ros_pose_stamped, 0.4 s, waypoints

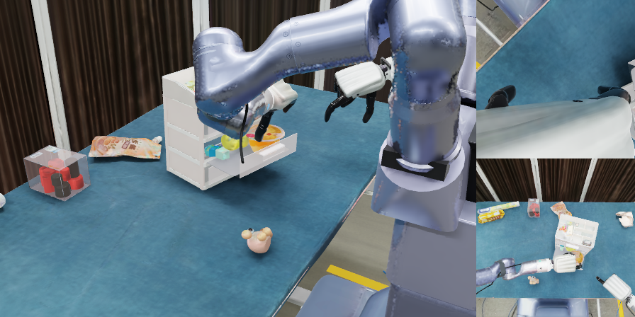R 246 -298 132, 12 13 -99, 65 74 17, 97, tips -6 72 137, -11 153 138, -22 84 85, -38 77 76, -54 79 68. L 352 -104 174, 22 -29 -93, -11 -96 27, 97, tips -5 69 138, 3 152 141, 18 82 84, 32 76 70, 49 80 63. Camera -134 905 700, 43 -76 -48, -87 -49 0
right_pose: {position: {x: 0.2461, y: -0.2978, z: 0.1323}, orientation: {x: 0.351, y: 0.932, z: 0.081, w: 0.031}}
right_gripper: {position: 0.0971}
right_thumb: {thumb_x: -0.0063, thumb_y: 0.0718, thumb_z: 0.1367}
right_index: {index_x: -0.0114, index_y: 0.1531, index_z: 0.1383}
right_middle: {middle_x: -0.0223, middle_y: 0.0844, middle_z: 0.0852}
right_ring: {ring_x: -0.0377, ring_y: 0.0773, ring_z: 0.0763}
right_little: {little_x: -0.0543, little_y: 0.0790, little_z: 0.0680}
left_pose: {position: {x: 0.3525, y: -0.1043, z: 0.1737}, orientation: {x: 0.982, y: -0.037, z: 0.119, w: 0.144}}
left_gripper: {position: 0.0968}
left_thumb: {thumb_x: -0.0050, thumb_y: 0.0692, thumb_z: 0.1377}
left_index: {index_x: 0.0035, index_y: 0.1515, index_z: 0.1413}
left_middle: {middle_x: 0.0185, middle_y: 0.0816, middle_z: 0.0836}
left_ring: {ring_x: 0.0315, ring_y: 0.0761, ring_z: 0.0698}
left_little: {little_x: 0.0489, little_y: 0.0803, little_z: 0.0630}

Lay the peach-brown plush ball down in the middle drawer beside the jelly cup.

right_pose: {position: {x: 0.2461, y: -0.2971, z: 0.1319}, orientation: {x: 0.348, y: 0.933, z: 0.084, w: 0.031}}
right_gripper: {position: 0.1032}
right_thumb: {thumb_x: -0.0062, thumb_y: 0.0725, thumb_z: 0.1363}
right_index: {index_x: -0.0116, index_y: 0.1521, index_z: 0.1385}
left_pose: {position: {x: 0.3291, y: -0.0112, z: 0.1458}, orientation: {x: 0.985, y: 0.081, z: -0.067, w: 0.139}}
left_gripper: {position: 0.1027}
left_thumb: {thumb_x: -0.0050, thumb_y: 0.0694, thumb_z: 0.1376}
left_index: {index_x: 0.0035, index_y: 0.1512, index_z: 0.1413}
